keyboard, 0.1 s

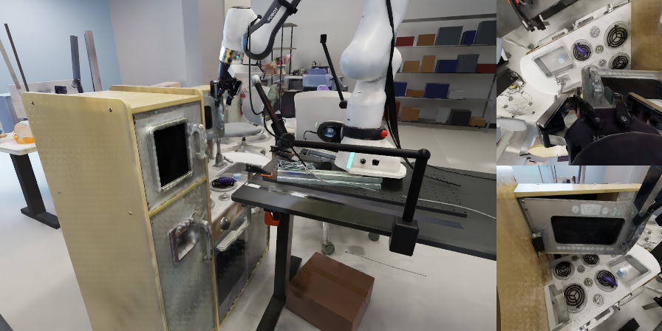R -101 145 1076, -21 95 23, -73 0 -68, 56. Camera 523, 0 36 93, 100 1 0

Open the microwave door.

> a6 r13 w6 k1 q1 l1
